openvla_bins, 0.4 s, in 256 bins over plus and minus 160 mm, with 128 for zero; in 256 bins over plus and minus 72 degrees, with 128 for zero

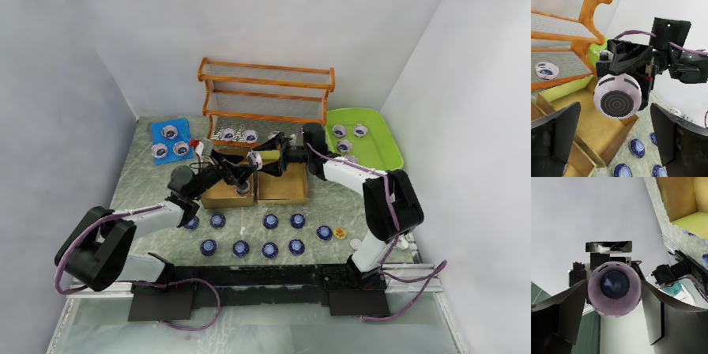R -22 -60 781, -96 -3 28, 11 86 49, 64. L -64 -47 756, 76 -61 21, 51 37 -77, 87. Camera 854, 2 -53 -85

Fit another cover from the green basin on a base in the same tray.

128 128 128 128 128 128 146 138 125 132 129 131 128 254
